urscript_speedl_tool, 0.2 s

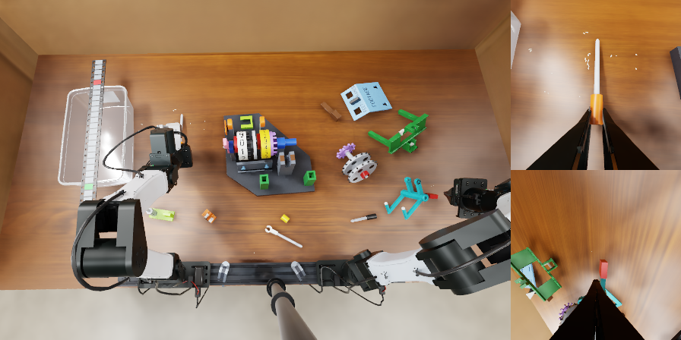R 542 802 185, -3 93 36, -5 36 -93, 0. L -245 858 341, -5 80 60, 100 0 9, 16. Camera 894, -1 95 30, 100 1 0

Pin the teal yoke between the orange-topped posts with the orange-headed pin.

speedl(in_tool([0.016, 0.023, 0.000, 0.08, -0.09, 0.08]), a=5) # right
rq_move(255) # right
speedl(in_tool([0.000, 0.000, 0.000, 0.00, 0.00, 0.00]), a=5) # left
rq_move(255) # left
